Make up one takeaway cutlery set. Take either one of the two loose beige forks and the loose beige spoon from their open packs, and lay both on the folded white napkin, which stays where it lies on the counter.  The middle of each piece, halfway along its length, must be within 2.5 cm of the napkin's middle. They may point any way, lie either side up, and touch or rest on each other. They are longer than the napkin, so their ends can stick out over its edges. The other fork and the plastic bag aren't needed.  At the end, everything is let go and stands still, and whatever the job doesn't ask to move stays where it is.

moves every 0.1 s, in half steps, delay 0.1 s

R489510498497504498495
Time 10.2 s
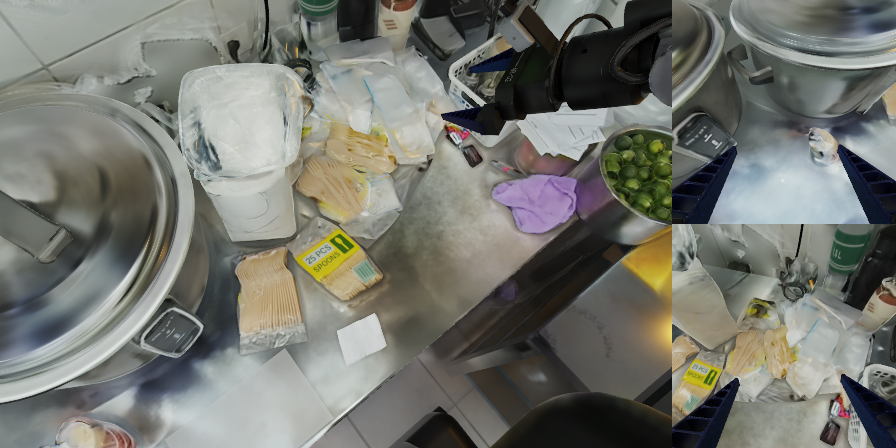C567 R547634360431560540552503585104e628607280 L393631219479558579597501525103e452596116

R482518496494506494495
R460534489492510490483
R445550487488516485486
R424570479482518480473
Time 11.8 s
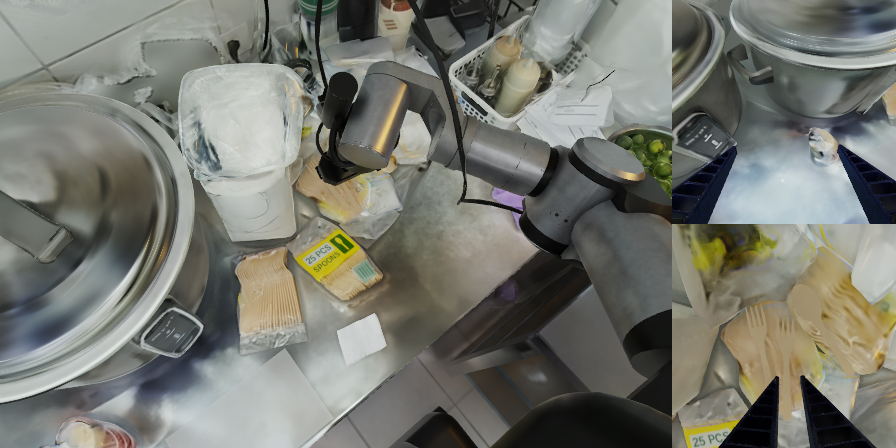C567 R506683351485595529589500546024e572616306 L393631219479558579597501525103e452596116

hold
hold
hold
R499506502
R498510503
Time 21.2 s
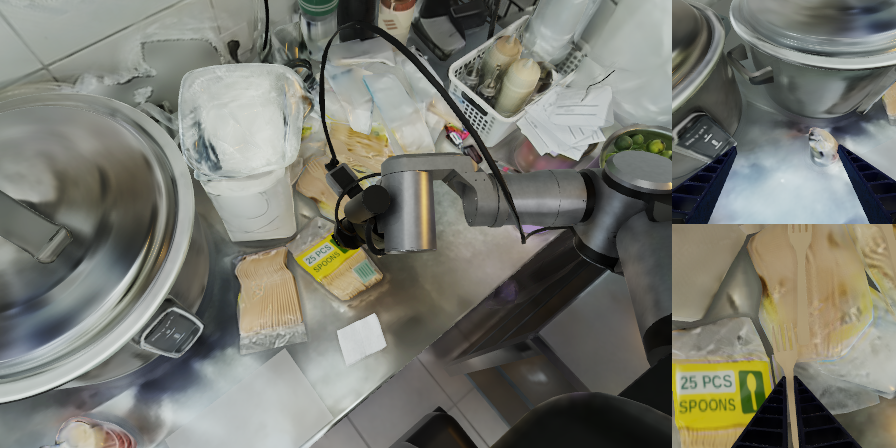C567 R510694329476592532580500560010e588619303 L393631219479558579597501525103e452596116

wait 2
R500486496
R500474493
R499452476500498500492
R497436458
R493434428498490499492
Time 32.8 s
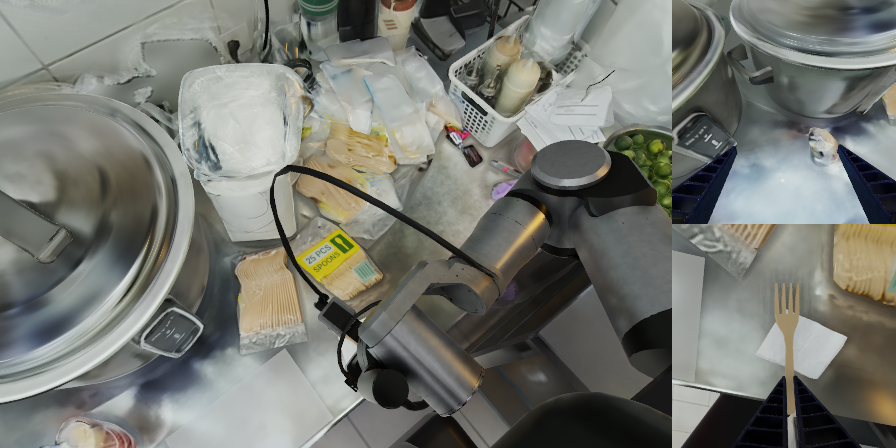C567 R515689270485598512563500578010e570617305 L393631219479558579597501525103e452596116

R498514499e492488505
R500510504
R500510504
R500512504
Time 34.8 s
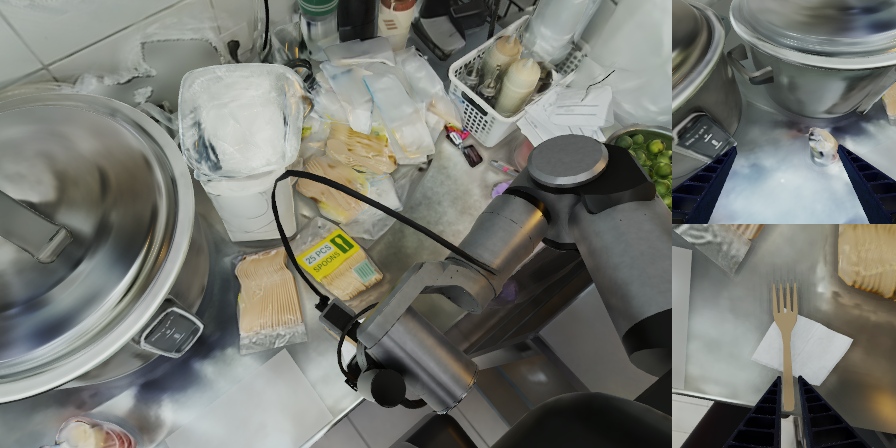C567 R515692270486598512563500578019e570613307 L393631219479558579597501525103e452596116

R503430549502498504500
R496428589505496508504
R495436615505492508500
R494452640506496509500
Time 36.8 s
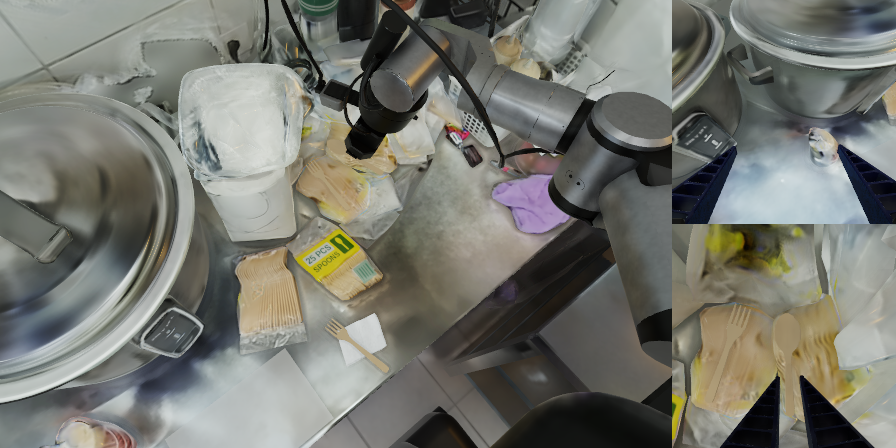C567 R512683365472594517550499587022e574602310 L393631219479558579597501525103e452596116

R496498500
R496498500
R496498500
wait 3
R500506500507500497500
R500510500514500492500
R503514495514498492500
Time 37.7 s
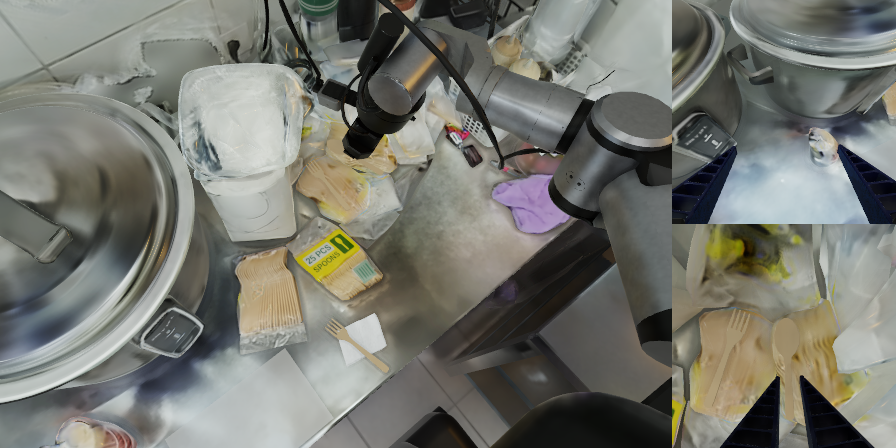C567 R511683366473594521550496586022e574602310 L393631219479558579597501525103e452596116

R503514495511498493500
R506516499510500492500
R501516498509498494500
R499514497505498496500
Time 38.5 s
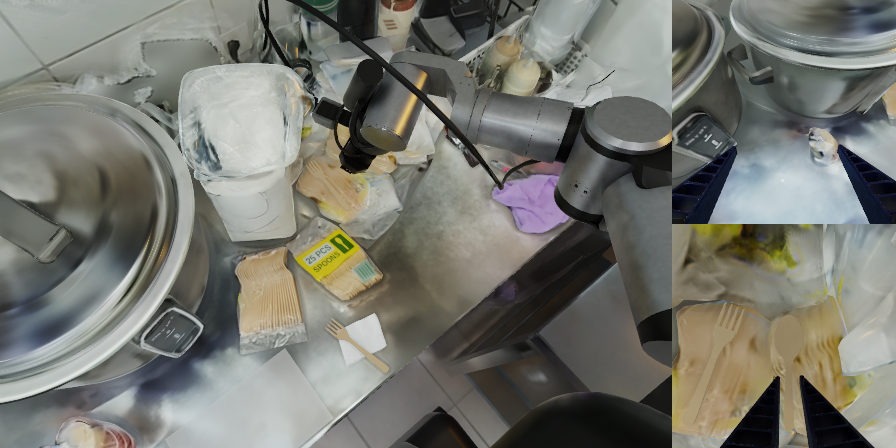C567 R511688366478593531549483586022e575603310 L393631219479558579597501525103e452596116

R503512499
R504512500
R507512500
R504510500
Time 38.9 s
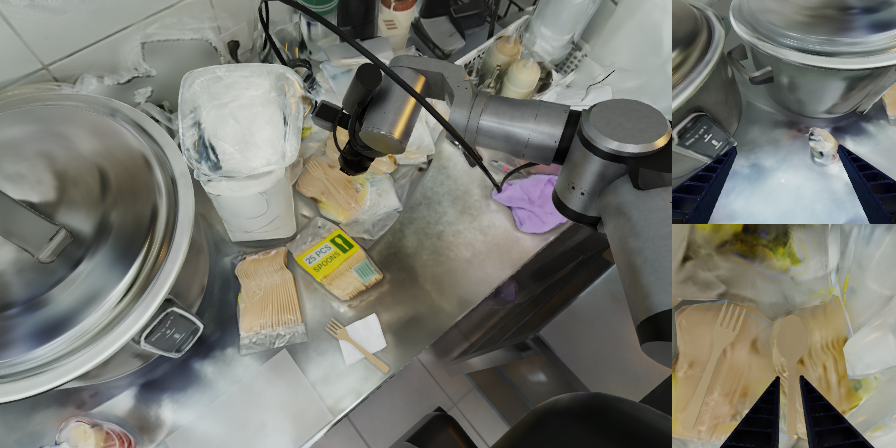C567 R510689365478593531549483586022e575604310 L393631219479558579597501525103e452596116

R504508500501500498495
R500500500500500500495
R500500500500500500493
R501502498500500500493
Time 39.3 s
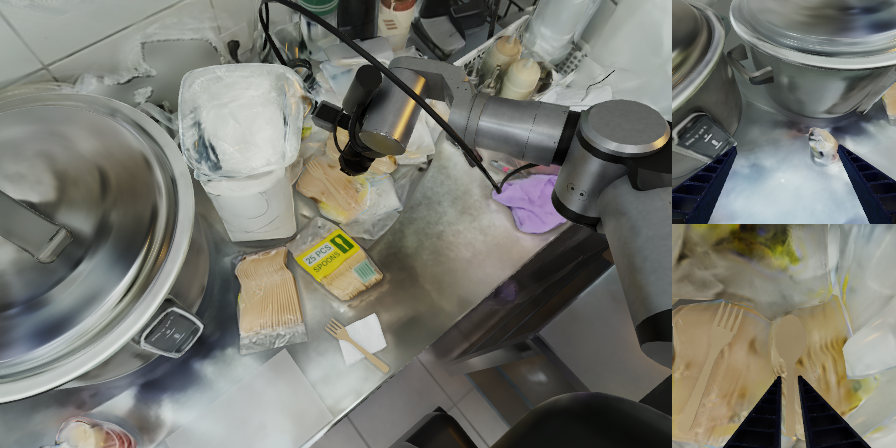C567 R510689366478592531549483585018e574604310 L393631219479558579597501525103e452596116

R501500498500500500493
R501500498500500500495
R503502499500500500495
R504502500500500500495
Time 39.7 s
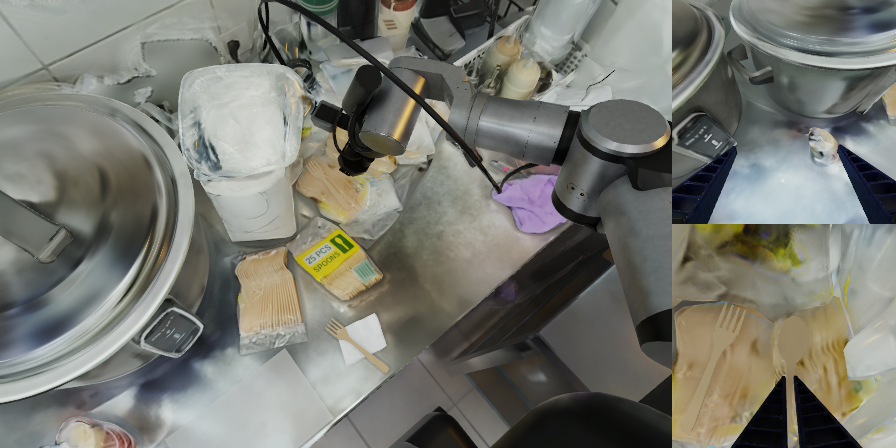C567 R510689366478592531549483586010e574604310 L393631219479558579597501525103e452596116

R504502500498500499495
R504502500498500499495
R504502500501502498495
R503500499501502498506
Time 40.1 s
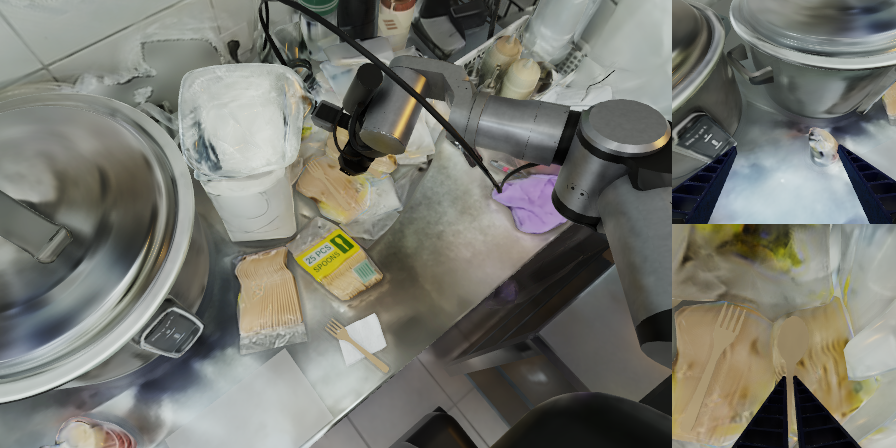C567 R510689366478592531549483586009e574604310 L393631219479558579597501525103e452596116

hold
hold
hold
hold
R502500501500500500514
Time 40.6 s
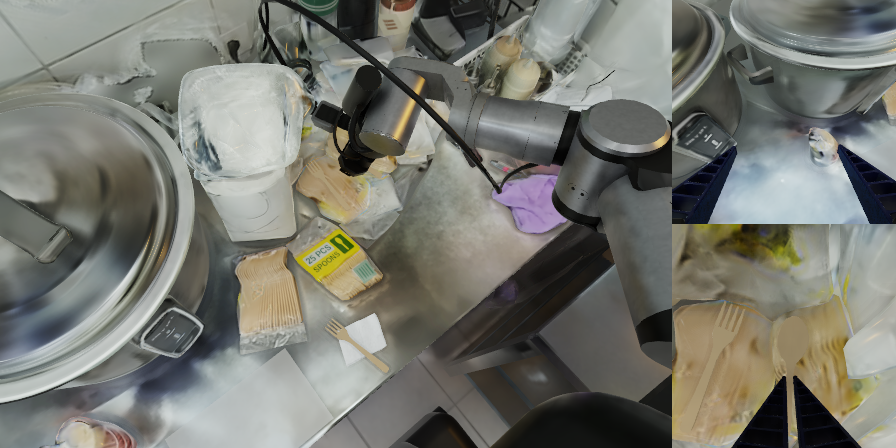C567 R510689365478592531549483585009e574604310 L393631219479558579597501525103e452596116

R502500501500500500505
hold
hold
hold
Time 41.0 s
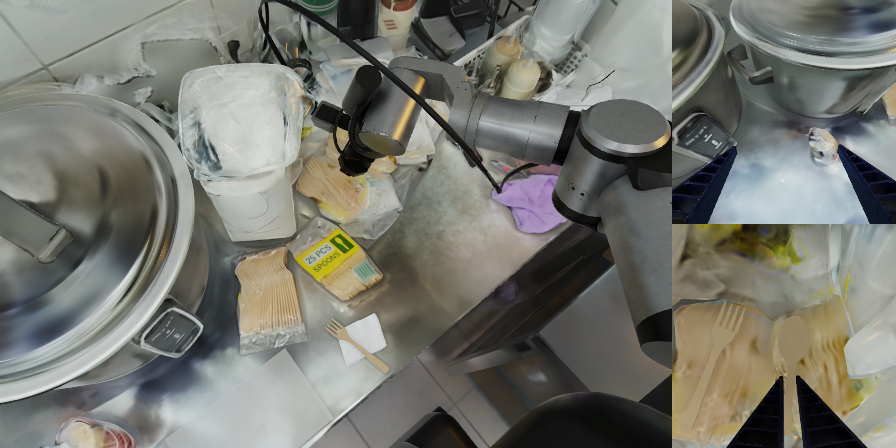C567 R510689365478592531549483585015e575604310 L393631219479558579597501525103e452596116

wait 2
R500500500497512505500
R500500500495522509500
R500500500496516507495
R498500499499504502495
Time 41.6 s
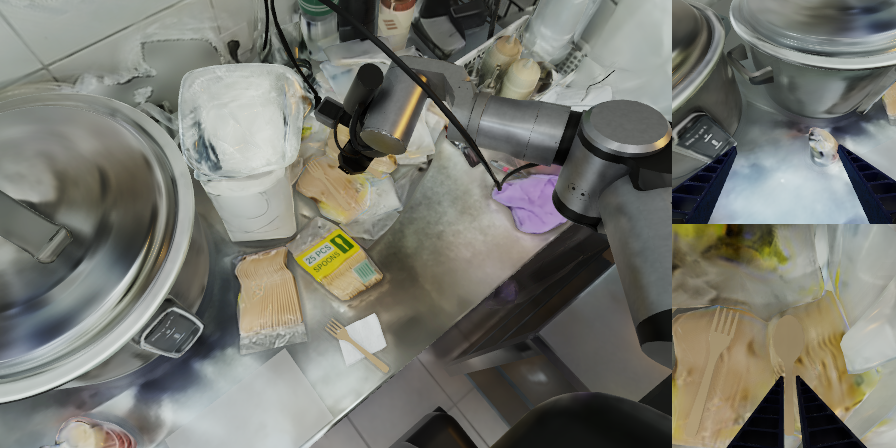C567 R511689366478592531556486582015e575604310 L393631219479558579597501525103e452596116

R497500498500500500495
R497500498500500500495
R497502498497500501495
R497502498497500501495
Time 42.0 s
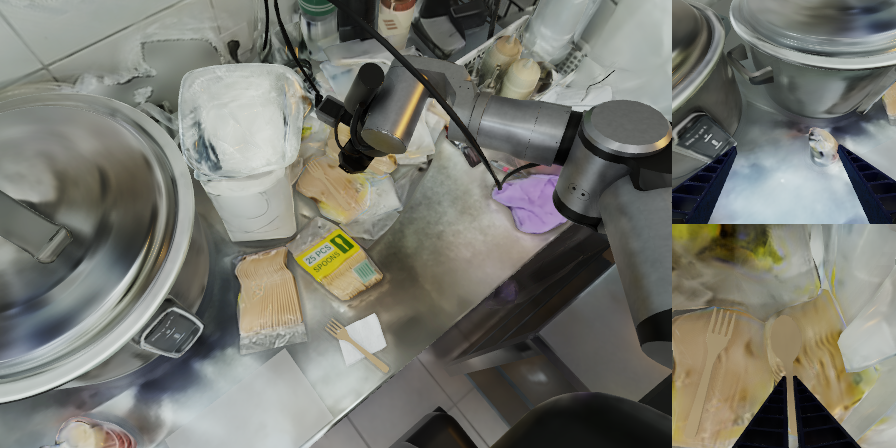C567 R511689366478592532558486580009e575604310 L393631219479558579597501525103e452596116

R497500498500500500495
R497500498500500500506
R497500498
R497500498
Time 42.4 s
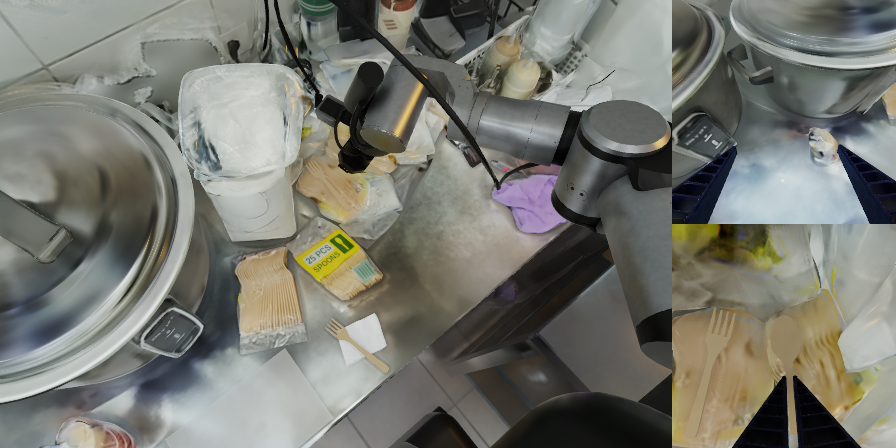C567 R511689366478593531558487580009e575604310 L393631219479558579597501525103e452596116

hold
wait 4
R501496498
R501490498
R504484498
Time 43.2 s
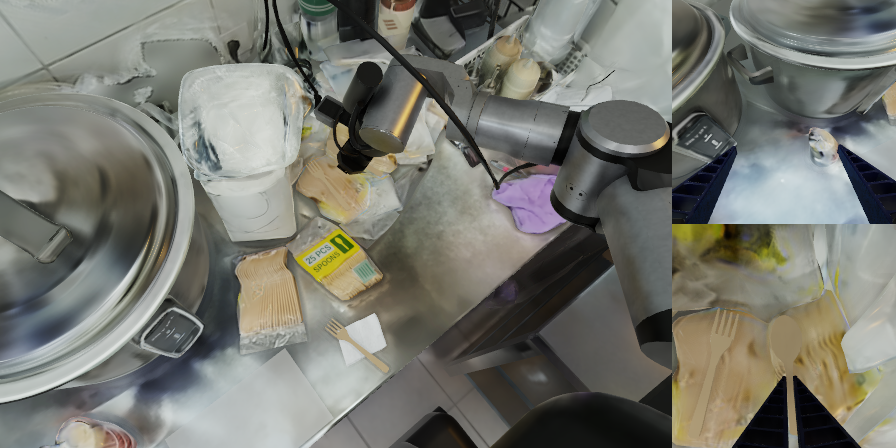C567 R510689365478593531558487581009e574604310 L393631219479558579597501525103e452596116

R507480500
R504486500
R502492501
R502496504
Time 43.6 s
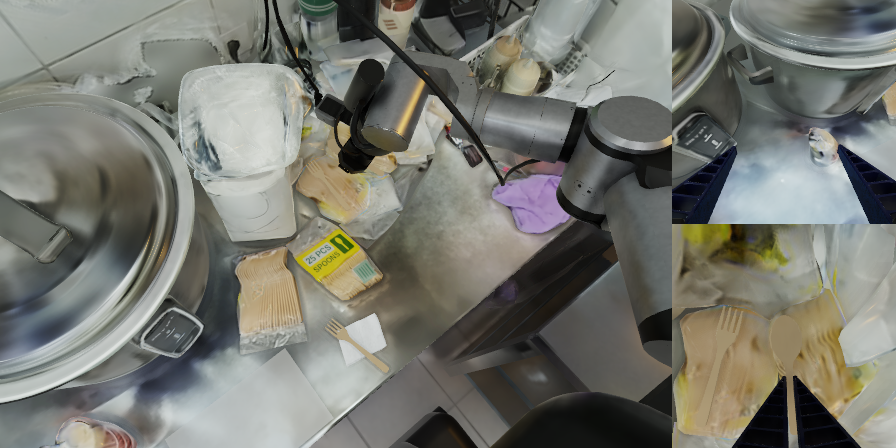C567 R511687364478593530557487581009e576603310 L393631219479558579597501525103e452596116

R504496505
R504496505
R504496505
hold
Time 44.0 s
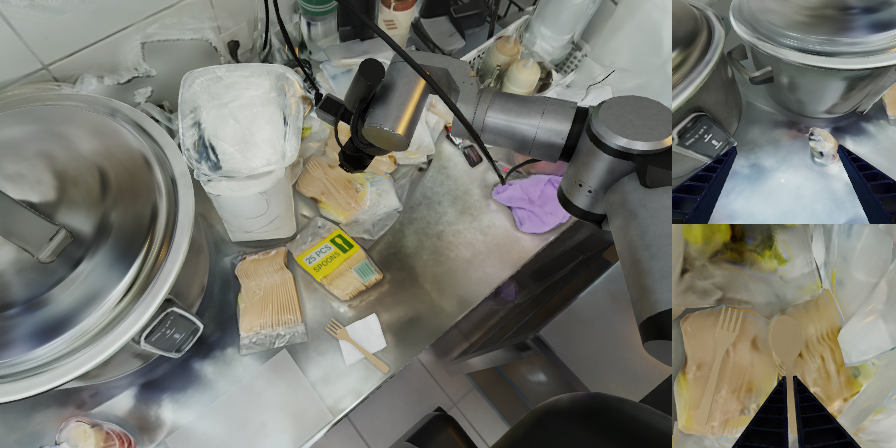C567 R511687364478593531558487581009e576603310 L393631219479558579597501525103e452596116

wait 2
R501494487
R501488472
R501492449498500499500
R503498431494502499500
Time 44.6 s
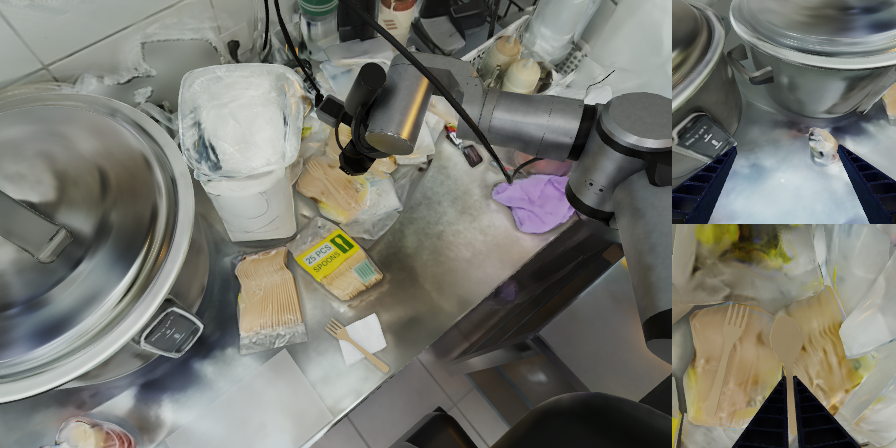C567 R511685362478593531558487580009e578602310 L393631219479558579597501525103e452596116

R503502427494500499500
R504502429495500497500
R504504425493502496500
R502504428494502499500
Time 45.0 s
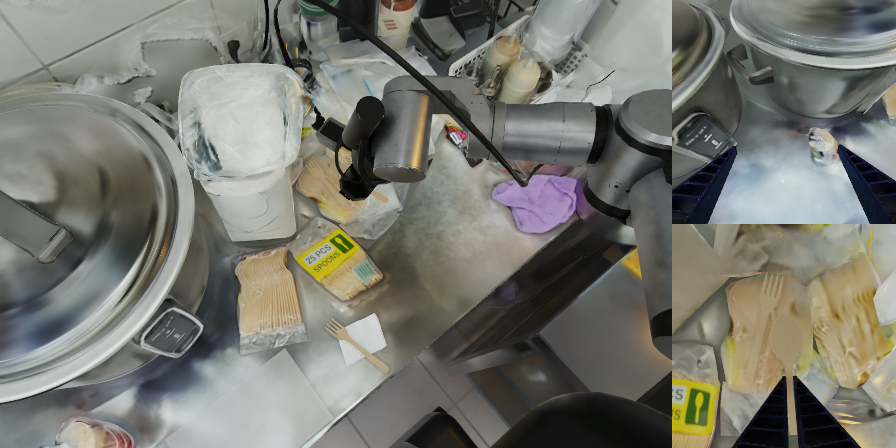C567 R512684347480594528560489579009e583600310 L393631219479558579597501525103e452596116

R504504429494500499500
R506506426492500498500
R504506429495502497500
R505504430495502497500e503518495
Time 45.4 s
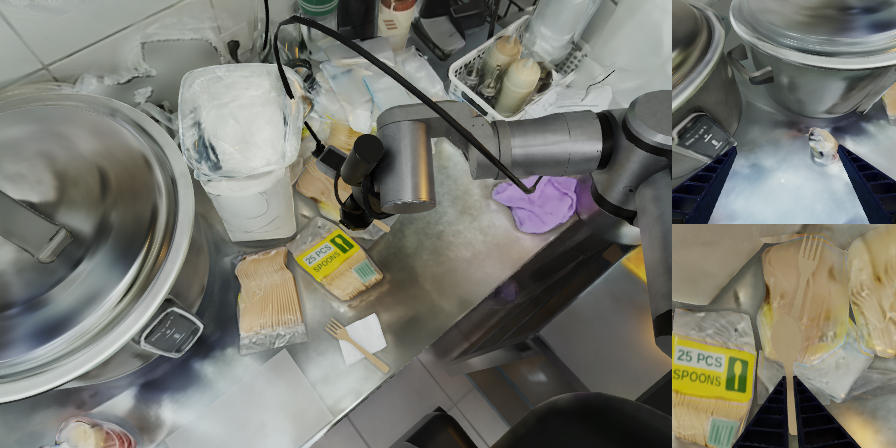C567 R512685332482595524562492578009e584601310 L393631219479558579597501525103e452596116

R502504424492500498500e503520495
R499504426493502500500
R499504429494502499500
R503506427494502499500
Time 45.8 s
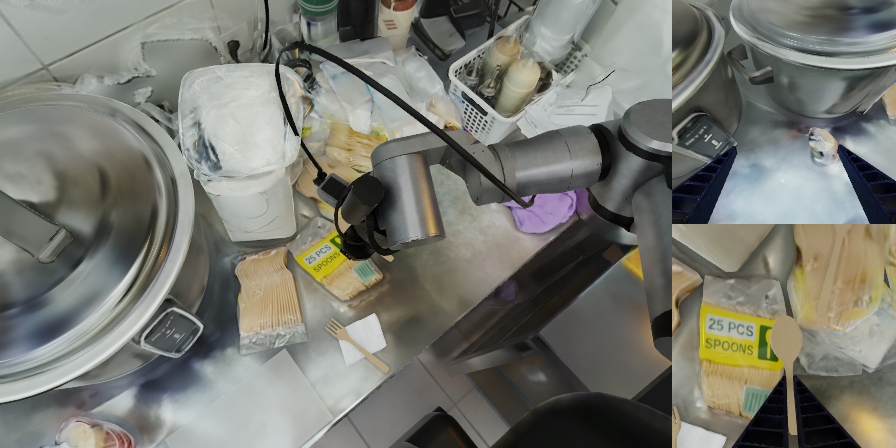C567 R513685318484596520564495577009e584603309 L393631219479558579597501525103e452596116

R502506428494500499500
R503506427492500498500
R502504424492502498500
R503506427495502497500
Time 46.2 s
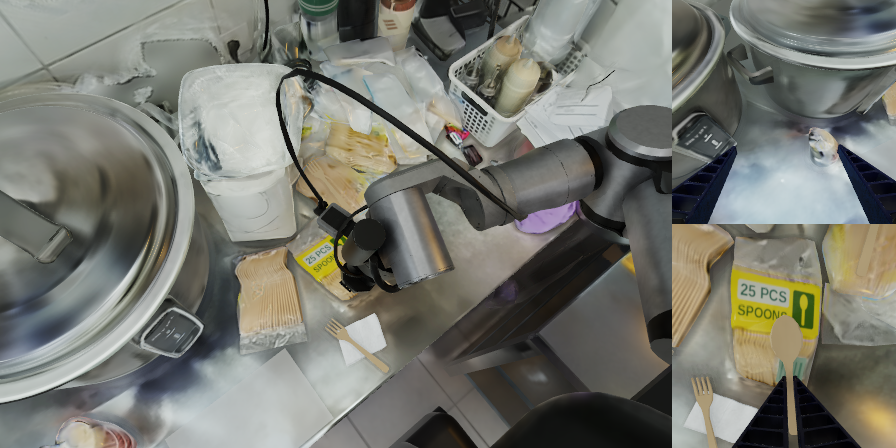C567 R513686306485597517565497576009e583605309 L393631219479558579597501525103e452596116

R503506427495500497500
R504504425492500498500
R504502429494502499500e484528492
R502502459e490520494
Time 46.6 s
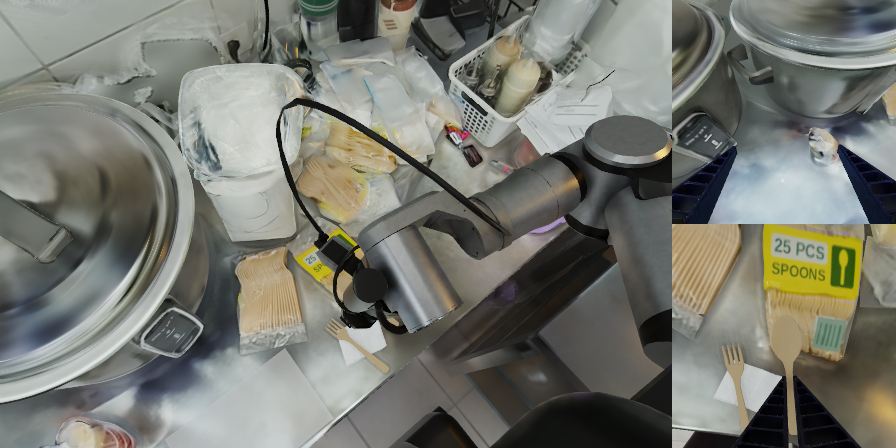C567 R514686290487598513567499574009e579610308 L393631219479558579597501525103e452596116

R500508465
R502512466
R504514460
R501508475
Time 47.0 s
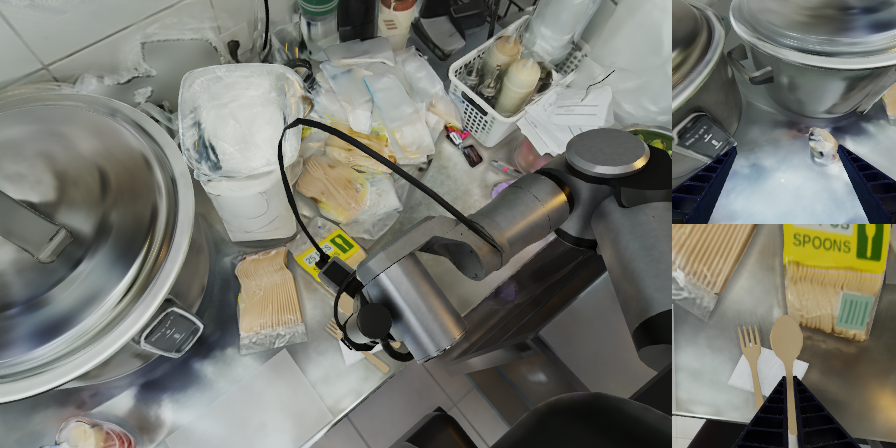C567 R514688283487598513568500573009e576613307 L393631219479558579597501525103e452596116

R502512482
R503518488e494498501
R503518488e496496502
R500514493
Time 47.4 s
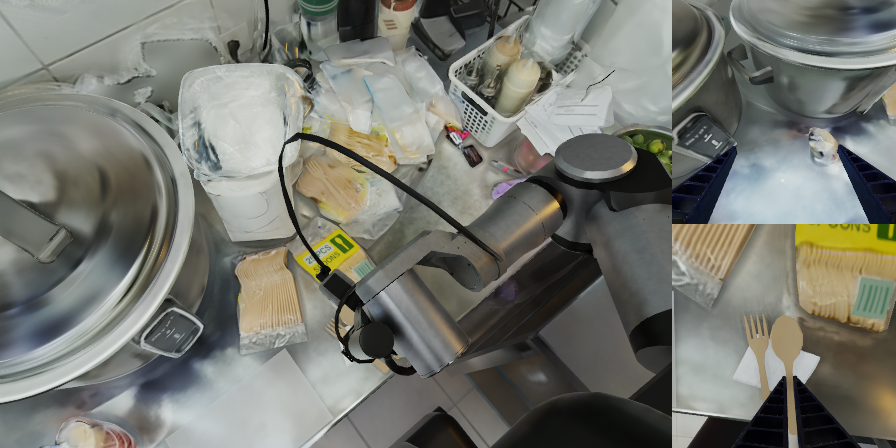C567 R515690279487598512568500574009e575615306 L393631219479558579597501525103e452596116

R499512494
R499514494
R500516496
R500514496
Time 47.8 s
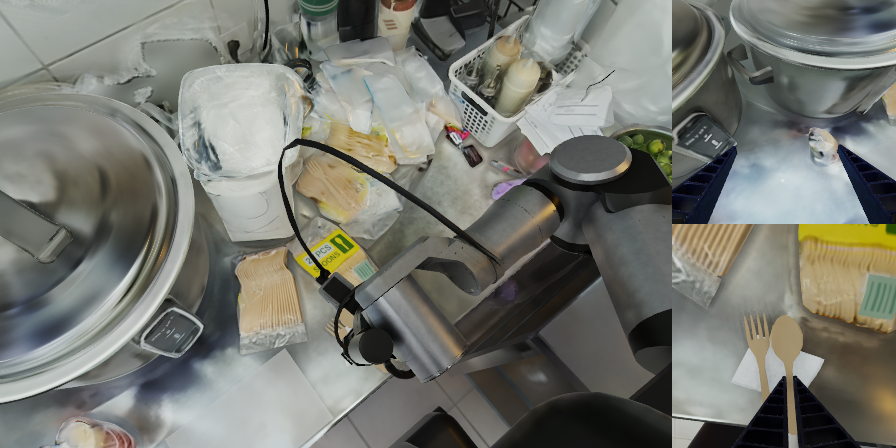C567 R514692279487598513567499574009e574615306 L393631219479558579597501525103e452596116

R502508497
R499504497
hold
hold
R501502498498500499514
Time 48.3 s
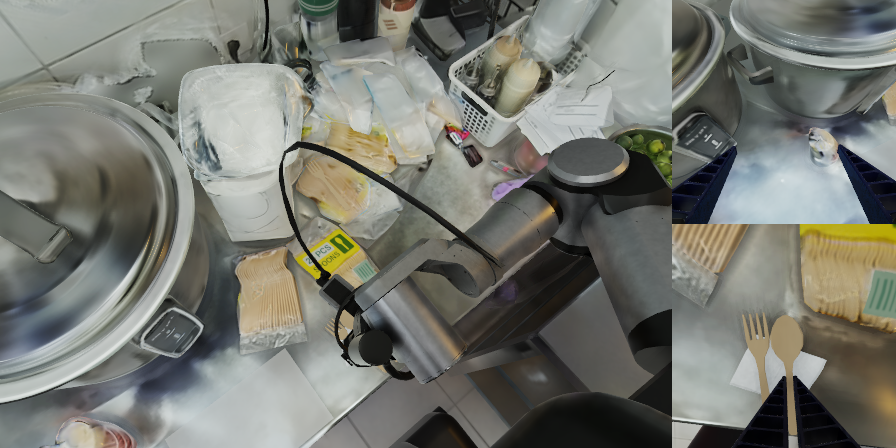C567 R515694278487598512568499574009e574616306 L393631219479558579597501525103e452596116

R501502498498500499510
R500500500500500500505
hold
hold
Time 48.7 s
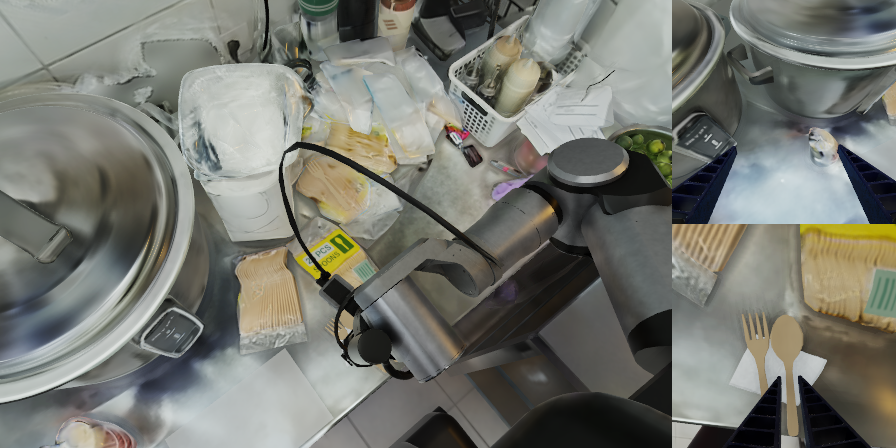C567 R515694278488598512568500574019e574616306 L393631219479558579597501525103e452596116

hold
R501486498
R500474500
R499446509502500501527
R501426514502500501527
R499416525501500503540
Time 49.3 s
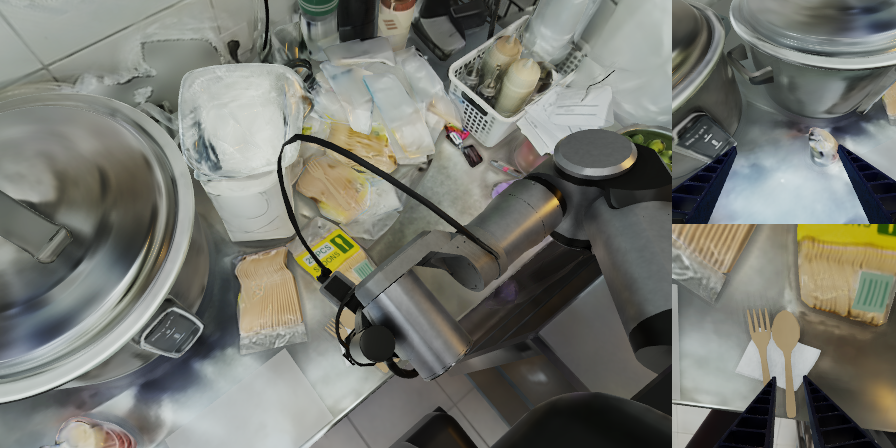C567 R515687278488599511567500574036e574612307 L393631219479558579597501525103e452596116

R499414532501500503535
R501428533502500501540e511436516
R498446529502500501526e510442511
R498466522502500501519
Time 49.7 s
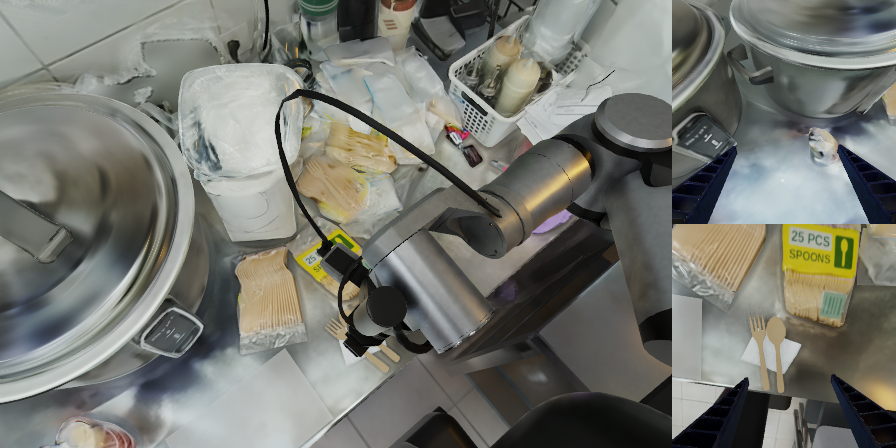C567 R516672283488599511567500574089e576602310 L393631219479558579597501525103e452596116

R499478516502500501509
R500490507
R500496504
hold
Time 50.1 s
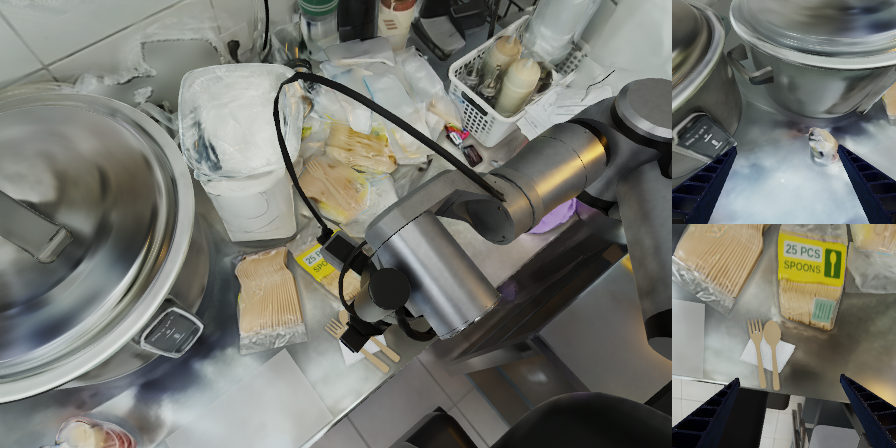C567 R516668285487599511567500574103e577597311 L393631219479558579597501525103e452596116

hold
hold
hold
hold
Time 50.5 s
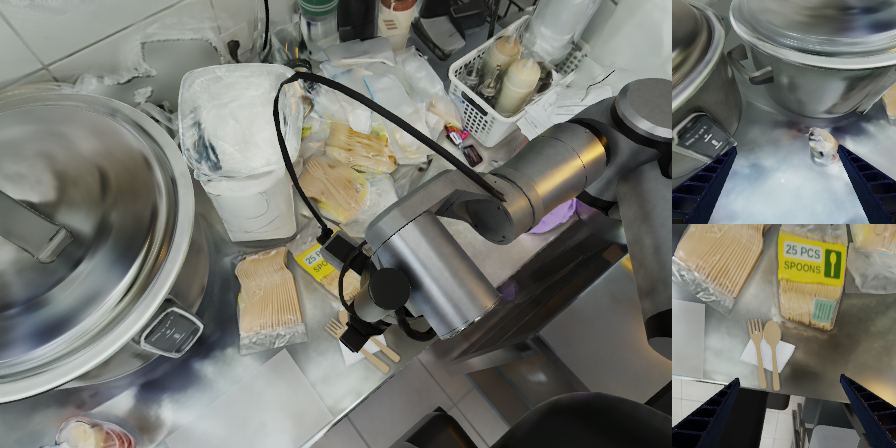C567 R516668286487599511567500574103e577597311 L393631219479558579597501525103e452596116

hold
hold
hold
hold
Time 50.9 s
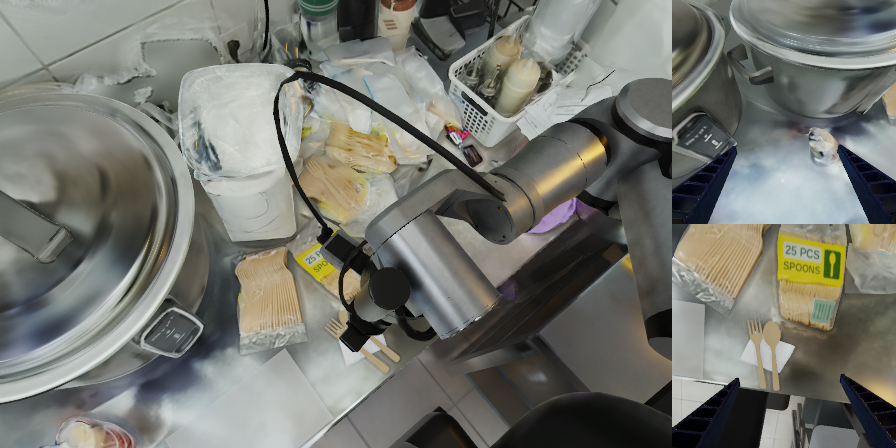C567 R516668286487599511567500574103e577597311 L393631219479558579597501525103e452596116

hold
hold
hold
hold
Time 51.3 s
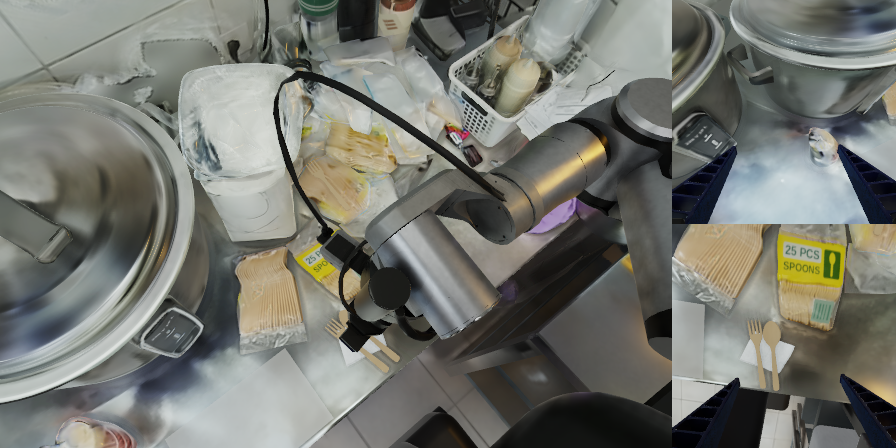C567 R516668286487599511567500574103e577597311 L393631219479558579597501525103e452596116

done
